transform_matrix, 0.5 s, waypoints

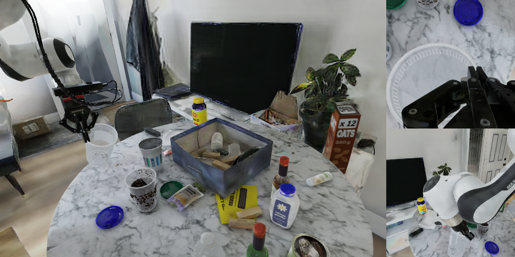R 426 315 204, -15 -42 -90, -98 21 7, 5. Camera 157 -415 579, 67 58 -47, 63 -78 -7
matrix: -0.154 -0.976 -0.152 0.426 -0.884 0.205 -0.419 0.315 0.441 0.070 -0.895 0.204; gripper: 0.005

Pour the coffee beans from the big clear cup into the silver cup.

matrix: -0.112 -0.959 -0.259 0.500 -0.992 0.121 -0.018 0.295 0.049 0.255 -0.966 0.226; gripper: 0.000
